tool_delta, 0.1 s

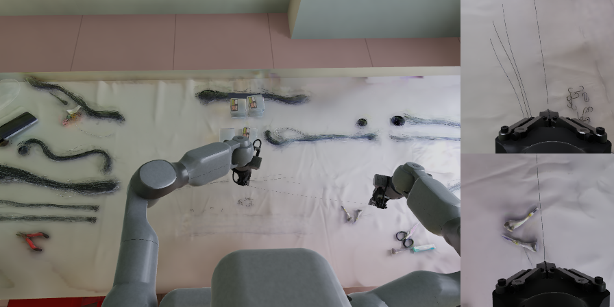R 577 1245 362, -1 100 0, 22 0 98, 0. L 94 1262 446, 20 98 -7, -29 -1 -96, 0. Camera 1312, 2 91 42, 100 -2 0

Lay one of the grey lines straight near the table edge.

R501500500500500500499 L493496497502499499499
